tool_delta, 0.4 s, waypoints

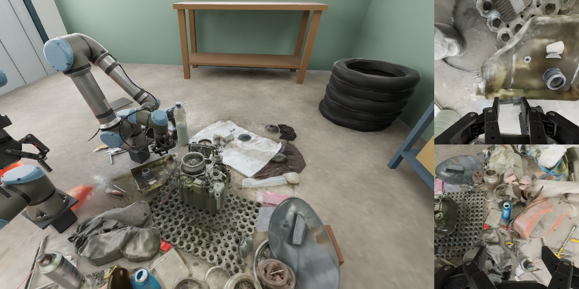R -459 379 329, 42 88 -20, -45 1 -89, 87. L -327 781 925, -15 96 23, -82 1 -58, 37. Camera 926, 0 61 79, 100 0 0

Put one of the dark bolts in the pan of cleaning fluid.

L538552581500496504463
